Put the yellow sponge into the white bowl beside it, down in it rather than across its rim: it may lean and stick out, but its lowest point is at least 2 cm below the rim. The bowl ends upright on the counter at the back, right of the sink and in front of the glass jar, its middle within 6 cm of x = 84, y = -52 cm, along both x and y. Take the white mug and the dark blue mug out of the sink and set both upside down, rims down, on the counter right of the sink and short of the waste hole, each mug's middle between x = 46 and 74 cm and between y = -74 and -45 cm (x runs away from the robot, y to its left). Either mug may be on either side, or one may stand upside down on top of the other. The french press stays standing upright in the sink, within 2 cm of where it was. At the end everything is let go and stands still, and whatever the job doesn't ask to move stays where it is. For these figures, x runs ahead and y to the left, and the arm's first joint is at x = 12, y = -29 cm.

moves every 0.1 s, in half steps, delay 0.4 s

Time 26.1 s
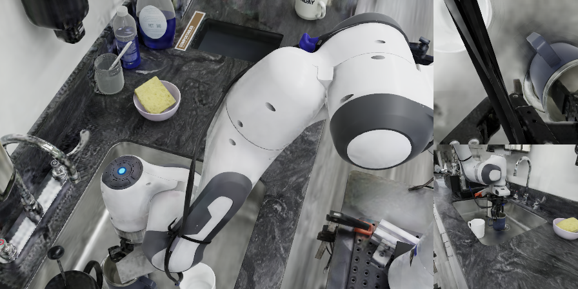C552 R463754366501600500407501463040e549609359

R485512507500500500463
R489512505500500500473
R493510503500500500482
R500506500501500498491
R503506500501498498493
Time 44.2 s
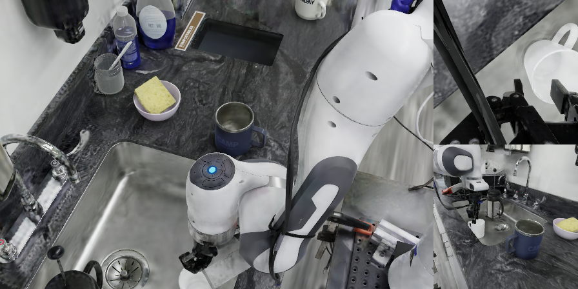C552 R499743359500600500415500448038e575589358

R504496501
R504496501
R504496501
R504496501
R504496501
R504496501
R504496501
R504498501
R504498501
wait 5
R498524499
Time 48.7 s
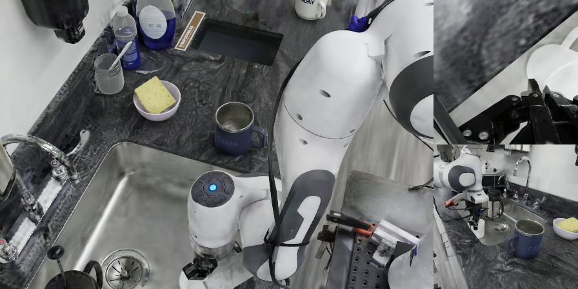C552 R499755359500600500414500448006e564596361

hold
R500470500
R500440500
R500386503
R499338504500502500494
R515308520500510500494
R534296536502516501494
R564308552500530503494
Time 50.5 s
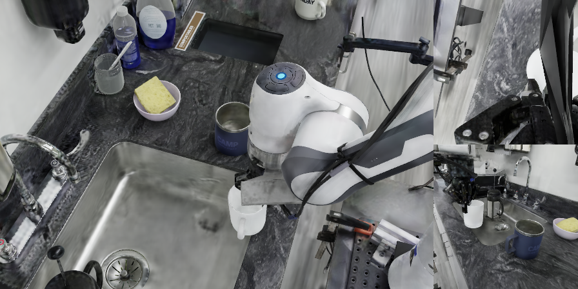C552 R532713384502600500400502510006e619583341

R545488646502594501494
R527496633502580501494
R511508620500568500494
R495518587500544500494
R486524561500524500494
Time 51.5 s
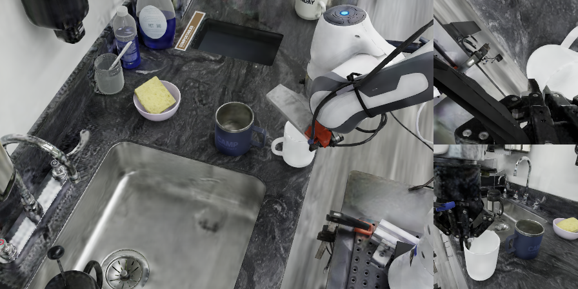C552 R553715416501600499445501584006e615583340

R483504527
R484502526
R484502526
R484502526502502501532
R484502526502502501532
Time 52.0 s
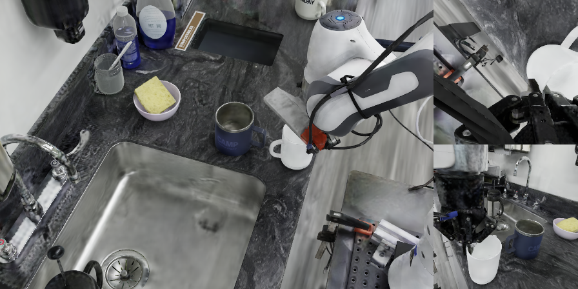C552 R553718417501600499446501584006e613582343

R488502524502502501530
R493502517500500500521
R497502508500500500512
hold
hold
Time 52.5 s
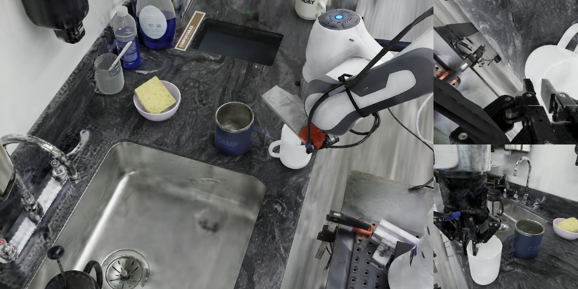C552 R551718419500600500447500585025e612582345

R502498497
R502498497
R502498497
R502498497
R502498497
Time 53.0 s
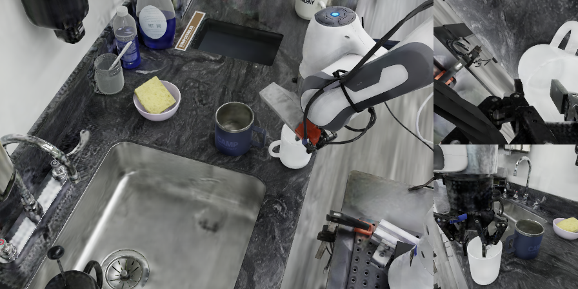C552 R551718421500600499447500585038e610582347

R502498497
R502498497
R502498497
R502498497
R502498497
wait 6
R500474500
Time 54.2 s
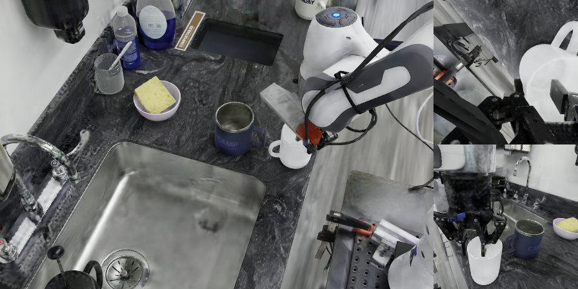C552 R551718420500600500447500585038e611582345

R500446500
R512418486489520505500
R523396470480542511500
R534408451465572519500
R540430435456594525500
R535456425444604527500
R529474420439608528500
R518486422432608528540
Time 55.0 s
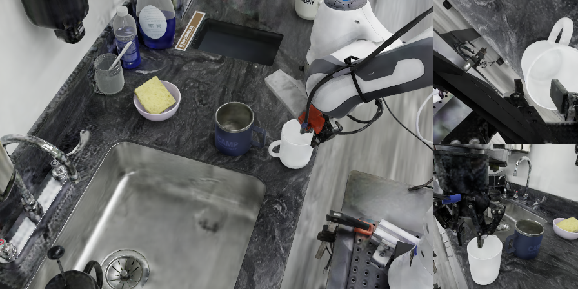C552 R553707418495600494460504592038e617583338

R508492425428606530540
R499494436423604529540
R493496444419602529538
R488498458416600529530
R486500468413596530521
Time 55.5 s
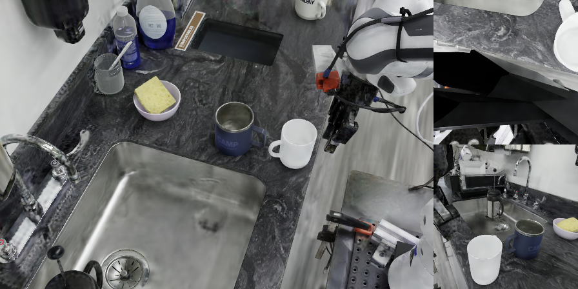C552 R559702406466590472521536591050e624586328

R484502484408594531512
R485504497407592532500
R488506511403590535500
R490508522402586536500e467472631
R495512535400584538500e462476659
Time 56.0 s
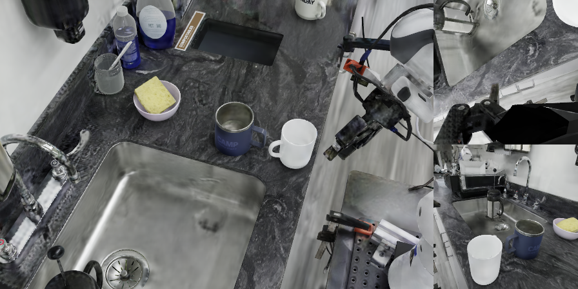C552 R558704398430564468553576538088e625586329

R498516548399582539500
R504524557400580542500
R509532560399578544500
R515540566399576547500
R521548571402574549500
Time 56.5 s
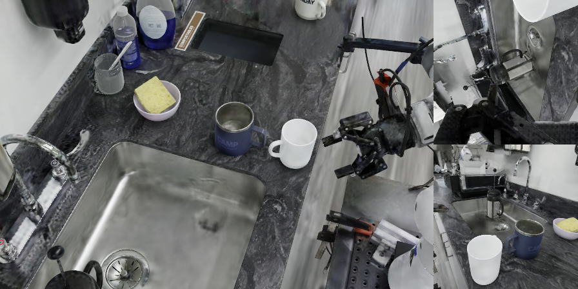C552 R555704402406531488533587463088e621584346

R527554570412566546500
R530558565423558541500
R529550552441542532500
R522540542457530526500
R516526533473516518500
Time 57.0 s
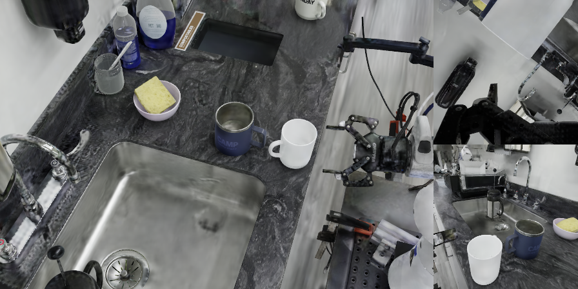C552 R555708412403505525481551416088e614586376

R511514527485508511500
R507508522493504507500
R505502521495502507500
R505500518497502505500
R505500518497502505500
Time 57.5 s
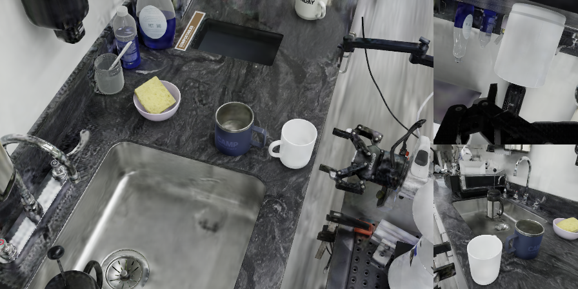C552 R558714417410501543459524412088e609595395

R504502512
R501504508
R500504503
hold
hold
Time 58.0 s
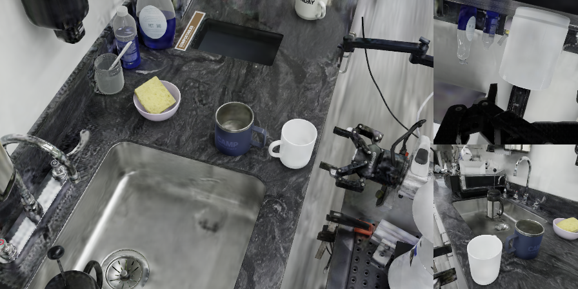C552 R559714419410500544458522412088e609596397

hold
hold
hold
R487514505492502504500
R476530510481504509500
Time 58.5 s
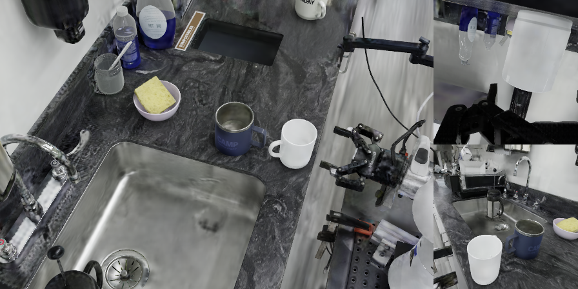C552 R559715420410500544457520412088e608597399

R461546514474504513500
R451560514470504515500
R449554518474502513500
R449544518481500509500e486540541
R455528520489498505500e498520520
R461514521493498503500
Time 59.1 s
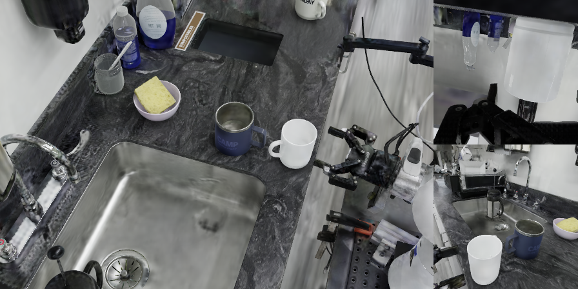C552 R555718422412499547453509412088e606601403

R472510522
R476510520
R485508511e519490491
R494508505499500494500e520490492
R502506504
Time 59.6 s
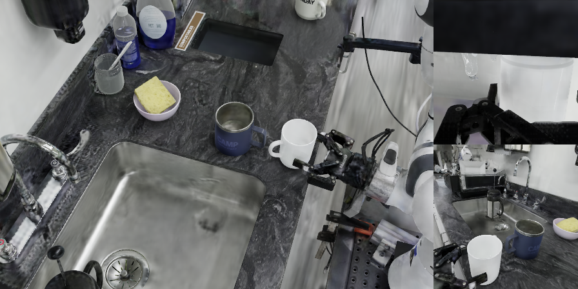C552 R545723426412497547453500412088e602606409

R508506503499500494500
R507508500500500493500
R504508498500498493500
R504504498500498493500
hold
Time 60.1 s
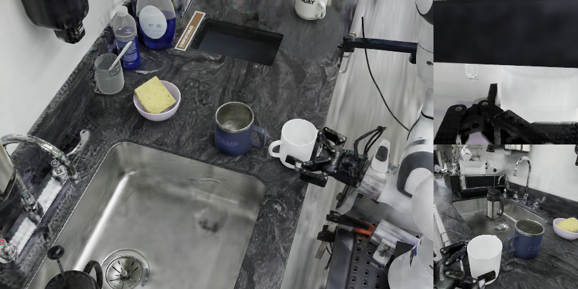C552 R543723428412497548452499412088e603606410

R501494498502498497460
R500492497503500500460
R501494496500500500460
R502496494500500500460e516498499
R501496496499500502460e514498500
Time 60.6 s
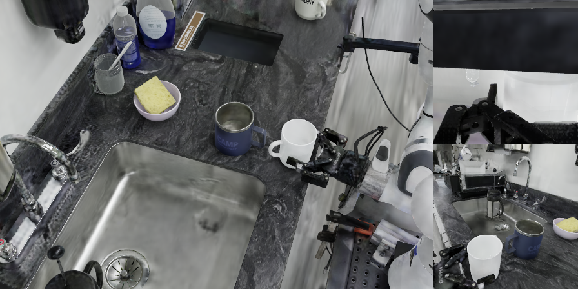C552 R543724428412500547453500412085e604606409

R501496496499500502460
R501496496
R500496497
R498496499
hold
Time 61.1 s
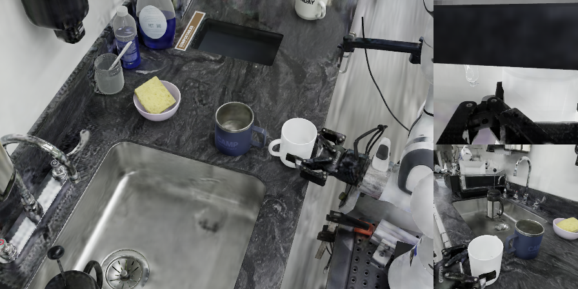C552 R544724428412501547453500412075e605605408

hold
hold
hold
hold
hold
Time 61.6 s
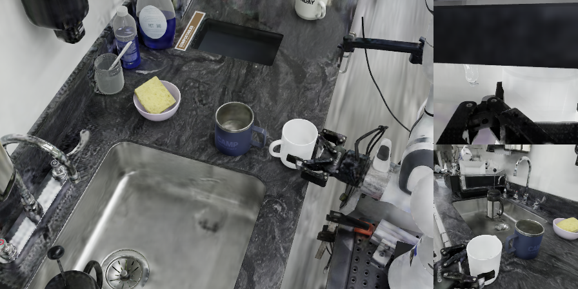C552 R544724427412500547453500412075e606604407

R505476503517500493490
R509454504533500484490
R512446514556502468490
R517446521574504457490
R517454529584508449490
R512464532589508445490
R508476535591510444490
R505482535592510442490
R505486538592510442490
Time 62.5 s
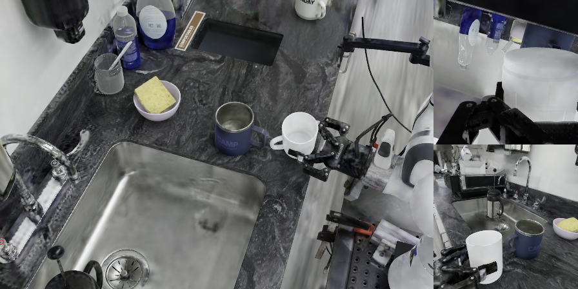C552 R545717430412500547456538419075e606598400

R506490541590510441490
R508492545590512441490
R508494547588512440490
R506498551587510439490
R505500552588510437490
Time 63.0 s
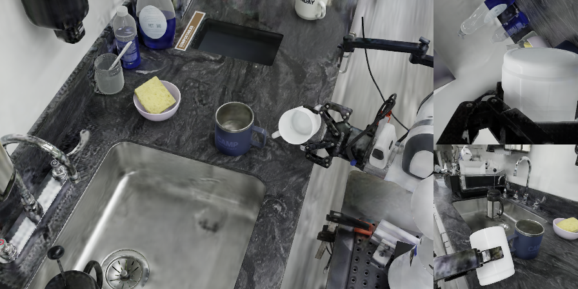C552 R546712436414501551477589460075e606593392

R504502557586510436490
R503506558586512436490
R504510561585512435490
R503514563583512434490
R503518563583512431490
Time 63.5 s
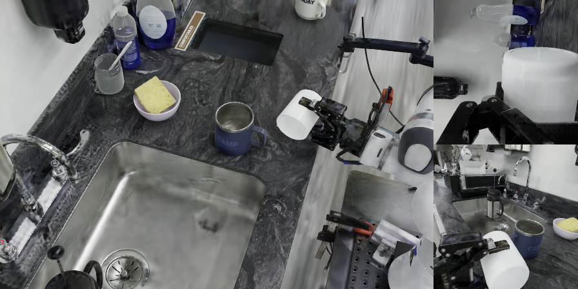C552 R547711443417501556510599512075e604591389

R503522566583514431490
R503528563580514431490
R503534563579514433490
R502544557567512442490e471540563
R502550553556510451490e471548570
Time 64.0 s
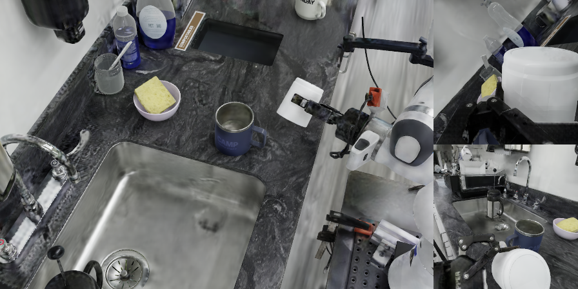C552 R547710453422501563551560562075e602591389

R500552542539508469490
R500552532525506481490
R498550523514504490490
R498548520508504496490
R499544519506504499490
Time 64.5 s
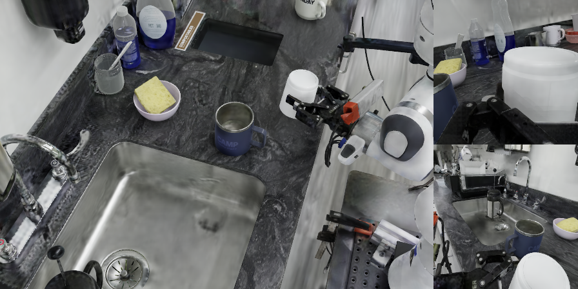C552 R547714461426501567567508574075e599594394

R500540517504506501490
R500534514
R501526513
R501520513500504503514
R502514511500504503513
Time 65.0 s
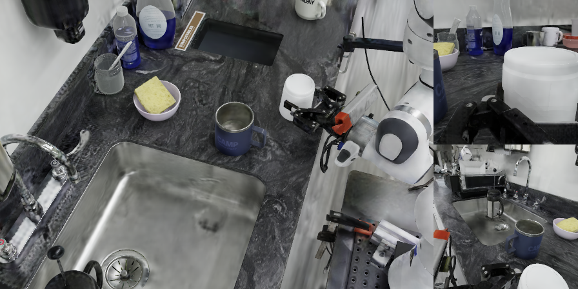C552 R547719463426501567567500574075e597599400

R502512511500504503513
R501516508499504502508
R504520505
R502520501
R498516499
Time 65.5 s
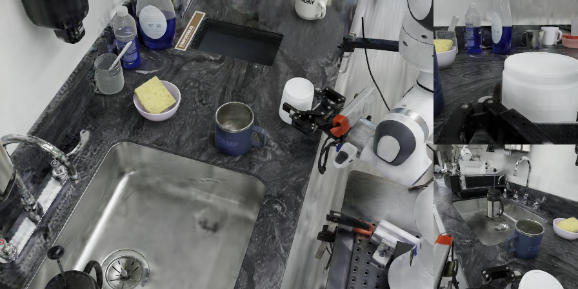C552 R547720464426499568568499574089e596601403

R496510499
R496504499
hold
hold
R502496501
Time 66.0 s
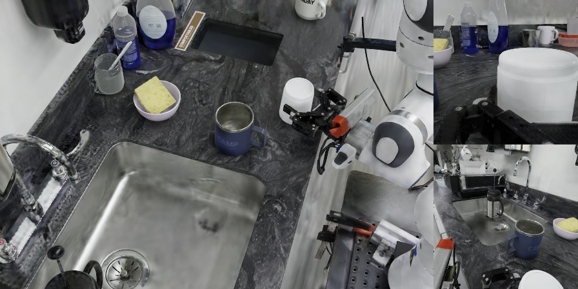C552 R547723464428500569569500572088e595603404

R503496500
R503496500
R503496500
R503496500
R503496500
R503496500
R503496500
R503496500
R503496500
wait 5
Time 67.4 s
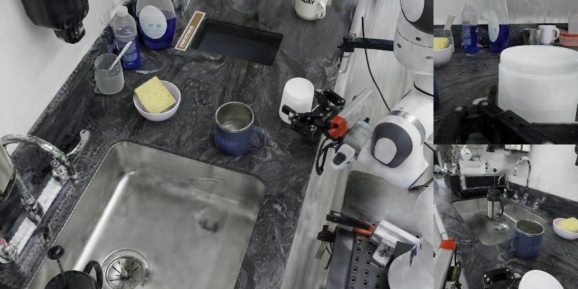C552 R547723464427500569569500573088e595603405

hold
hold
hold
R517500483
R536500466
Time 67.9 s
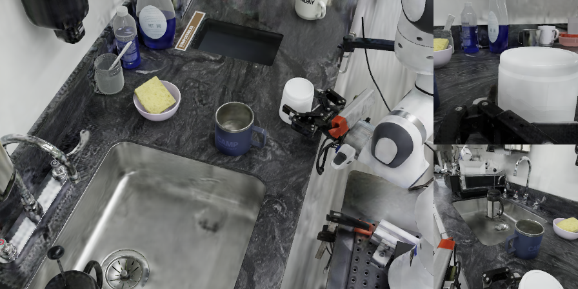C552 R547722464428500569569500572088e595603404

R559496434500498500460
R575490411502496501460
R549490378504484501463
R519490354506474502473
R473492347506466502482
R442496349506460502491
R416500386507466500500
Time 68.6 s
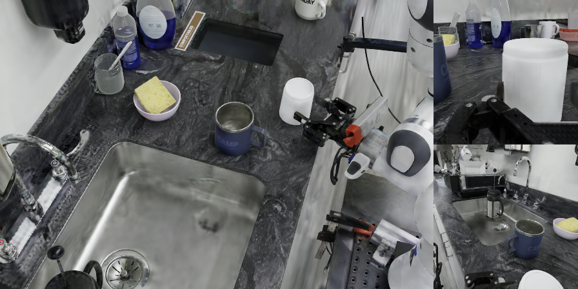C552 R556723453425502567567502575066e597602404

R401504419507470500500
R408506450506478502500
R421508469506484502500e472514509
R452510488506492499500e486514512
R476512500506496499500
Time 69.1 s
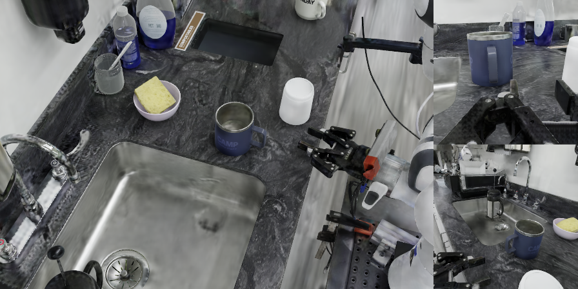C552 R547722428413502549549502587048e598602404

R491514506
R497516508
R495516507
R497516505
R497514505
